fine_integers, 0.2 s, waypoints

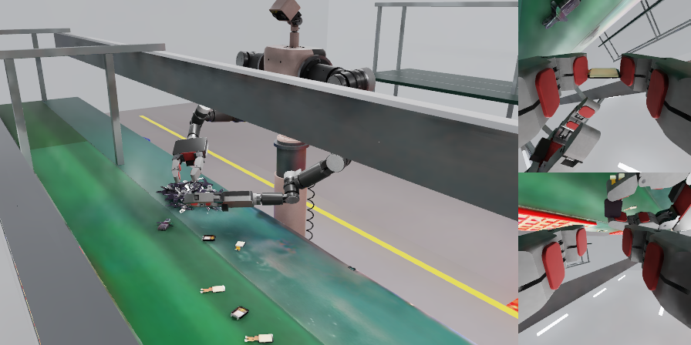R 525 31 195, 43 85 -31, -86 49 15, 56. L 545 105 127, 87 -49 -4, 42 69 58, 39. Base. Camera 1060 1715 855, -43 -83 -34, -89 46 0
52505,3057,19468,-8936,17639,8433,5606,54452,10533,12703,8697,13571,836,3903,0,0,0

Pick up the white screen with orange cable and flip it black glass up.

52766,4219,19957,-8779,17595,8599,5540,54473,10066,12695,8117,13890,98,3847,0,0,2
